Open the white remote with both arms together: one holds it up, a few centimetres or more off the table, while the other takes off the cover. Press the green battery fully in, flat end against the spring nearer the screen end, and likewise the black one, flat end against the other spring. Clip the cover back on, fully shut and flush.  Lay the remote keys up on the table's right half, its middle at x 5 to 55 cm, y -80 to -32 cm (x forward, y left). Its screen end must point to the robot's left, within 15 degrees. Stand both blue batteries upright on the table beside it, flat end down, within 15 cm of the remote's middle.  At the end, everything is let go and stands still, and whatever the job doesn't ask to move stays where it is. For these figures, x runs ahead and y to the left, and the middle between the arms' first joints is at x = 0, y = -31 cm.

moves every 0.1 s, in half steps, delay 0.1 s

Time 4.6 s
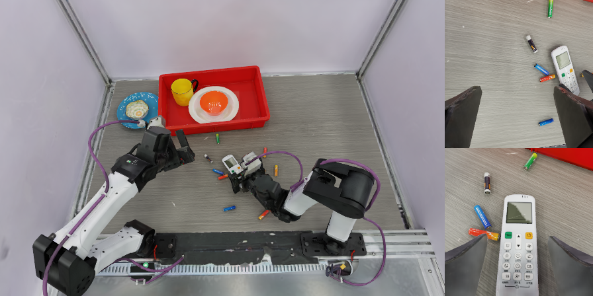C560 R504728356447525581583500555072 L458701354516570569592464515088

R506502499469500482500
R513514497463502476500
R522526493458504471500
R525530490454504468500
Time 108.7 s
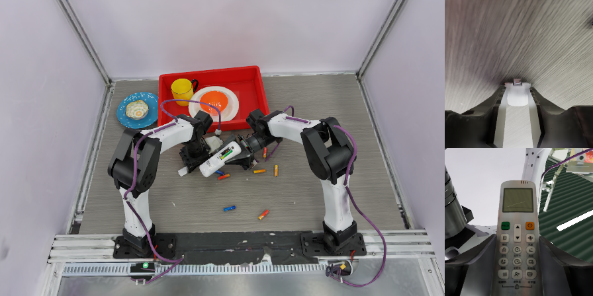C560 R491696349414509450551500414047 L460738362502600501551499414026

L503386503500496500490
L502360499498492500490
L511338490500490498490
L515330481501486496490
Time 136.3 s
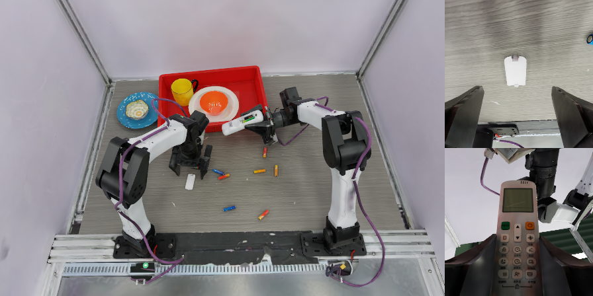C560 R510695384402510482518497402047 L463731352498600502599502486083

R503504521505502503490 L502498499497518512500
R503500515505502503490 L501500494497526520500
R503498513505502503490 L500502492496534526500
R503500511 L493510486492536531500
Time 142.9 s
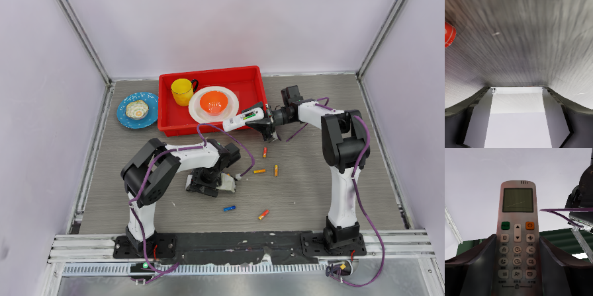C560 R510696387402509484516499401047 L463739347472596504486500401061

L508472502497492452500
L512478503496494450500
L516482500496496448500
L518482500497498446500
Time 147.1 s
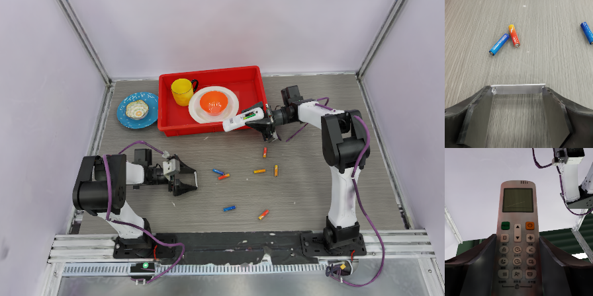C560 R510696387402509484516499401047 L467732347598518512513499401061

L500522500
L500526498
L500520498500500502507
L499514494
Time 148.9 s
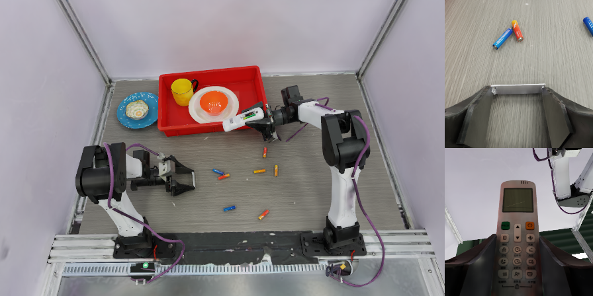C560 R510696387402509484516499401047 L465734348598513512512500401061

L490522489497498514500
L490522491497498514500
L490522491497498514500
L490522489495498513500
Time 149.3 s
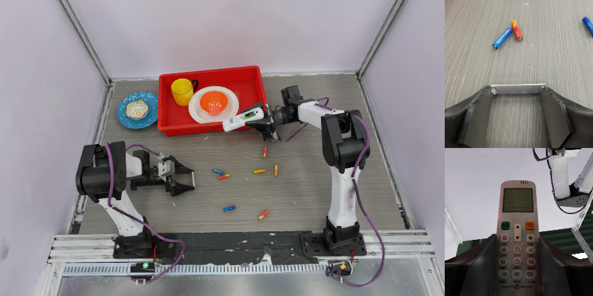C560 R510696387402509484516499401047 L465734348598513512512500401061

L492520492495498511500
L492520492495498511509
L492520492495500511500
L492520492497500512500
L492520492495500511500
L494518492495500511500
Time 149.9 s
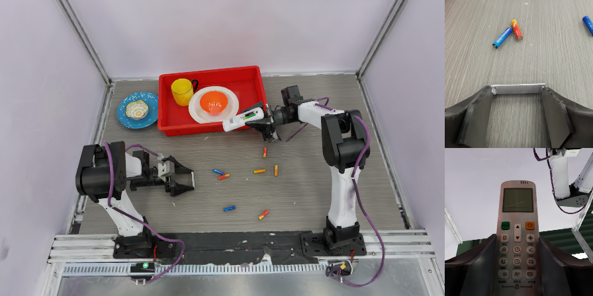C560 R510696387402509484516499401047 L464735348598513512512501401061

L489518493493498511500
L489512495495498505500
L487510495495498505514
L486510499497498505500
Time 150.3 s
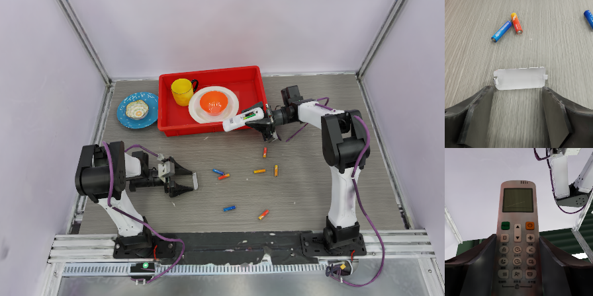C560 R510696387402509484516499401047 L463736347598516513513499401062

L486510499499498506496
L486510497499500506487
L486510499499500504490
L485510503
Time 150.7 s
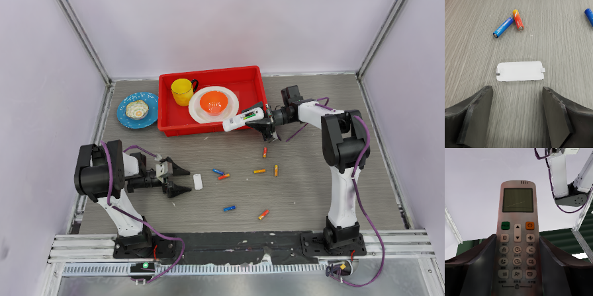C560 R510696387402509484516499401047 L461736347598516514515499401061

L487510501
L489510502499500506500
L492510500498500508500
L494510501498500508500
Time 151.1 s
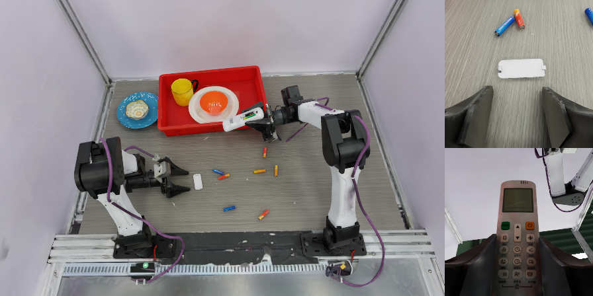C560 R510696387402509484516499401047 L460736347598515515515499401060

L496510501498500508500
L496510501498500508500
L494510501500500508500
L494510501500500508500
L496486499498504516500
L496460499498510526500
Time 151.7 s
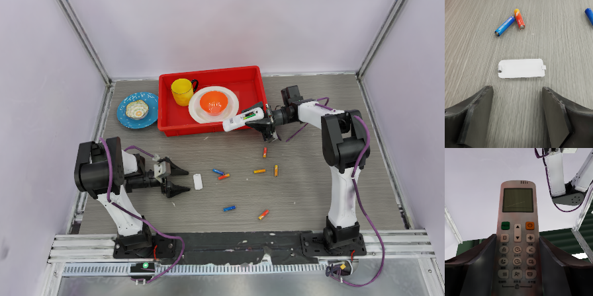C560 R510696387402509484516499401047 L460736347598515515515499401060

L500456498502516535485
L506456501506520536485
L514472495504524534490
L515484489504524534500
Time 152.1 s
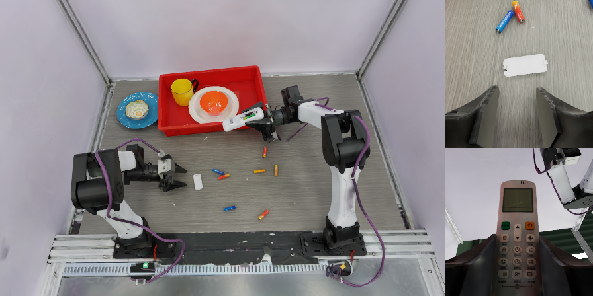C560 R510696387402509484516499401047 L459732348594534509507507401046

L515488491508526533500
L514484495515528532500
L514482501517528533500
L514482503519528531500
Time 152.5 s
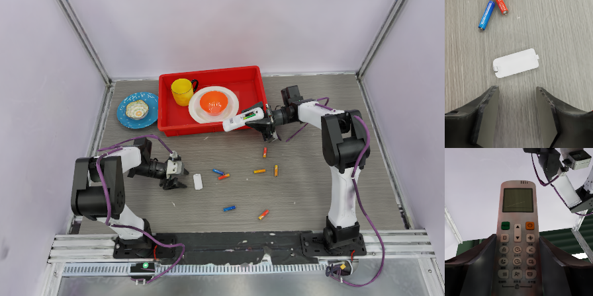C560 R510696387402509484516499401047 L460732347586551498492510401046

L514482503521530532500
L514482503521530532500
L516482504523530532500
L515482506523530532500
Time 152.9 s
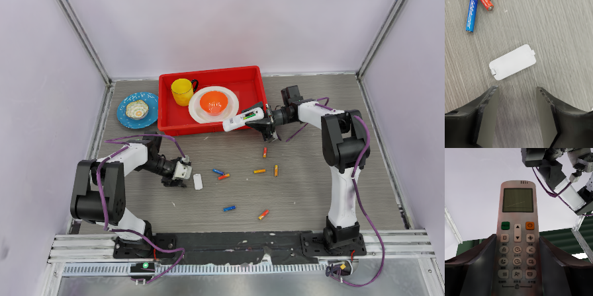C560 R510696387402509484516499401047 L461733346574567491475515404046

L515480506523530532500
L515480508523528532500
L515480508523528532500
L515480508523528532500
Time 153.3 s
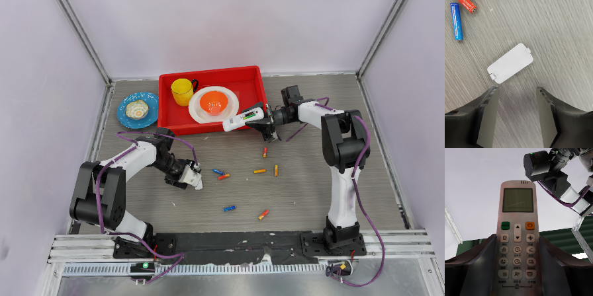C560 R510696387402509484516499401047 L462733346558581487457517411046

L515480508523530532500
L514478510525530533500
L515480508525530533500
L513480507523528532500
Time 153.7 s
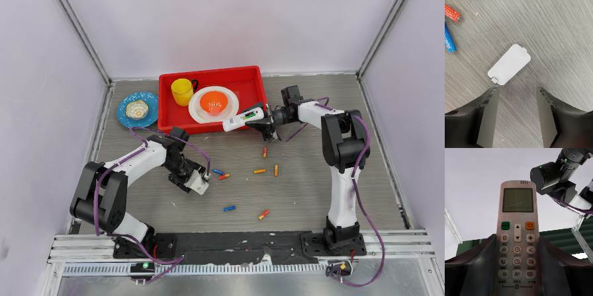C560 R510696387402509484516499401047 L463732346539591488441515421046

L512480509523528532500
L514480512523528532500
L514482510523530532500
L515486508521530534500
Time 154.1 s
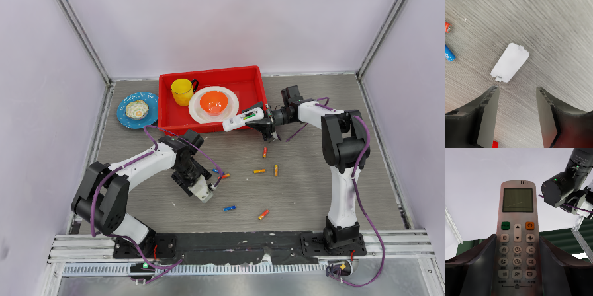C560 R510696387402509484516499401047 L464731346521598494427511432046

L513490505521530534500
L511490507521528534500
L513490505526530529500
L515490508530532522500
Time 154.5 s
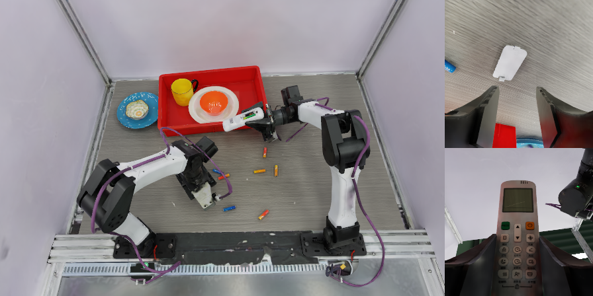C560 R510696387402509484516499401047 L465731346502600502416502445046

L517494506533534516500
L516500504536534513500
L519498505539536510500
L524492510542536506500
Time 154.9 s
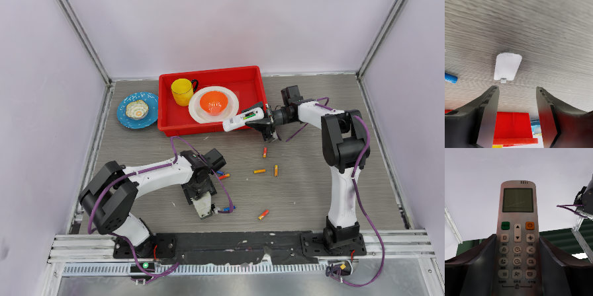C560 R510696387402509484516499401047 L465732345490598515408497460046

L525488514533526500500
L523486514522516495500
L523484516515508491500
L520486509508506492500
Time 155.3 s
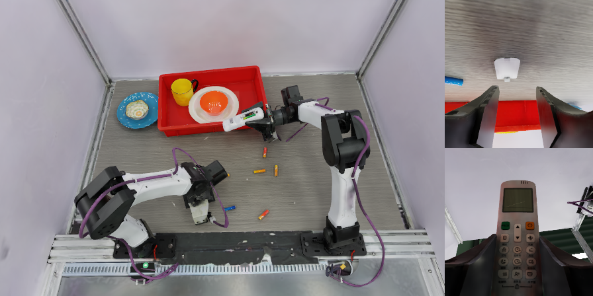C560 R510696387402509484516499401047 L465733346488595528404496471046

L517488504506504491500
L516490502504504493500
L515492499504502493500
L511496498
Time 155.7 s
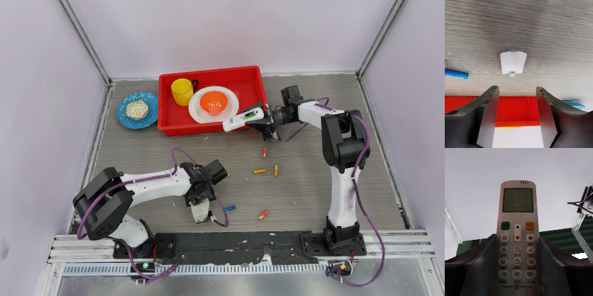C560 R510696387402509484516499401047 L467731347490595531404499473046

L505500497
hold
hold
hold
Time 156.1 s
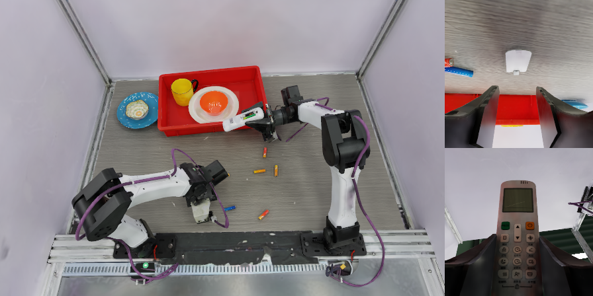C560 R510696387402509484516499401047 L468731347492595532404501474046

hold
L500516500500500500494
L502526500500500500494
L502534500500500500495
L504534501
L503532503
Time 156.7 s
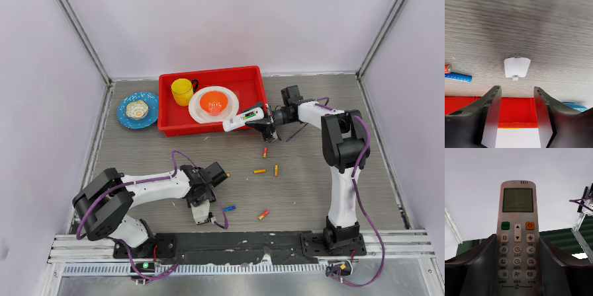C560 R510696387402509484516499401047 L467734347492594532404501474041

L503528503
L503526503
L501526502
L500528500
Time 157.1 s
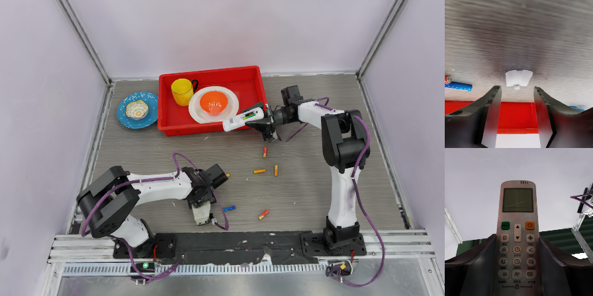C560 R510696387402509484516499401047 L468737347493594532404502474040

L500522500
L500516500
L500512500
L500510500
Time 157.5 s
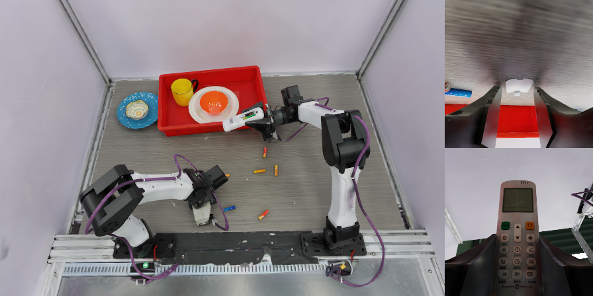C560 R510696387402509484516499401047 L468739347493594532404502474040

L498510500
L496508499497500503490
L498506500497500503490
L498502500498500501493
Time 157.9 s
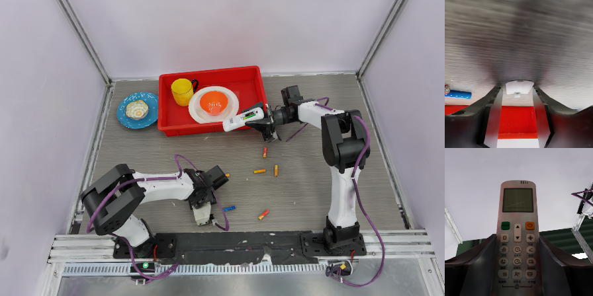C560 R510696387402509484516499401047 L468739347493594532404501474035

hold
L500502498498500501495
L500502498498500501495
hold
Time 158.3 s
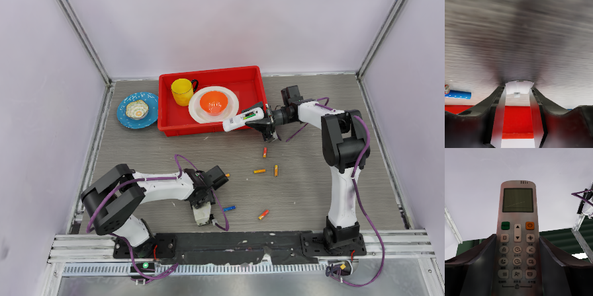C560 R510696387402509484516499401047 L468739347492594532404501474029

hold
hold
hold
L502502500498500500492
L502500500498500500492
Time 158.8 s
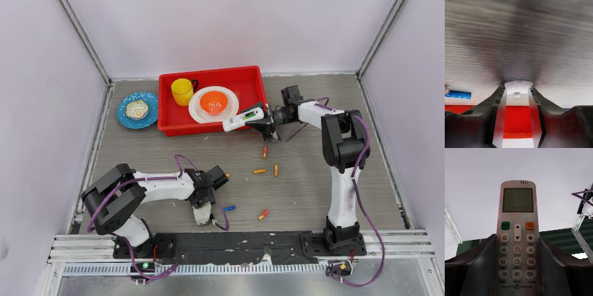C560 R510696387402509484516499401047 L468739347492594533404501474028

L502500500498500500493
hold
hold
hold
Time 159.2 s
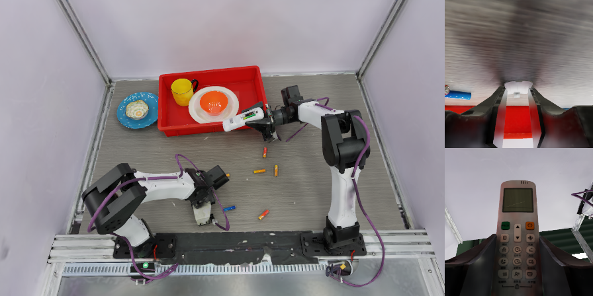C560 R510696387402509484516499401047 L468739347491594532404500474027

hold
hold
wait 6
L500500498500500498514
hold
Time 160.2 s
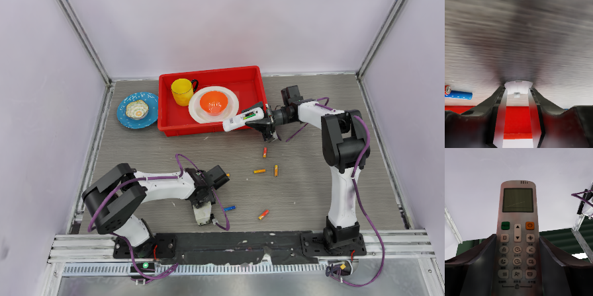C560 R510696387402509484516499401047 L468739347492594532404501474028

hold
L492502498500500502492
L492502498500500502491
L492502498500500502493
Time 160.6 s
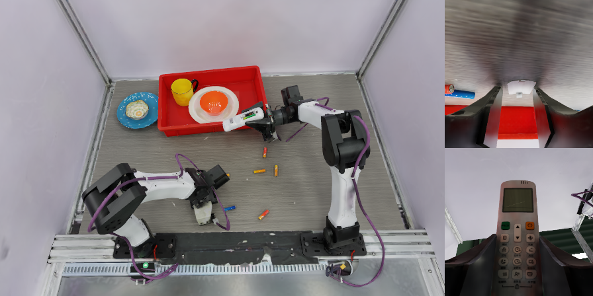C560 R510696387402509484516499401047 L469739347493595532403501474035

L497502497
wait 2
L498506500500504500500
L498510500500506500500
L496510499500506500500
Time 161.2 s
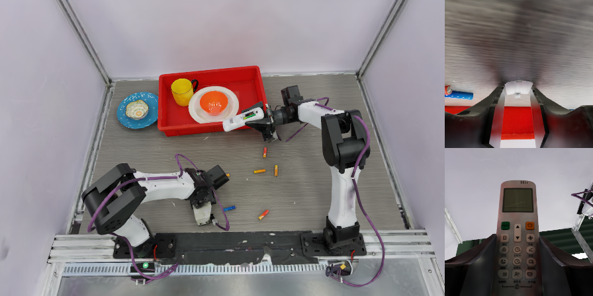C560 R510696387402509484516499401047 L468739347493594532403501475031

L496510499
L496508499500502502494
L496508499500500502494
L498510500
